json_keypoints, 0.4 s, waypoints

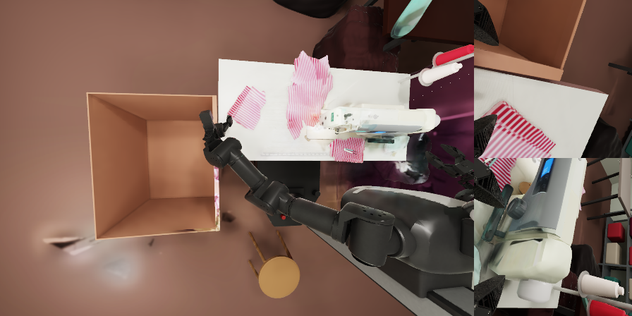R 267 -440 232, 75 32 -58, 37 -93 -3, 92. L 418 626 24, 64 -14 -75, 17 -93 32, 92. Camera 237 655 965, -4 -13 -99, 1 -99 13
{"right": {"points": [176.6, -478.7, 301.1, 245.5, -387.9, 233.7, 287.5, -492.1, 230.0]}, "left": {"points": [340.7, 643.4, 115.0, 426.9, 573.9, 42.3, 408.2, 678.9, 6.7]}}

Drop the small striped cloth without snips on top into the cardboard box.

{"left": {"points": [366.2, 628.8, 155.1, 436.5, 558.7, 72.5, 442.7, 652.1, 53.6]}}
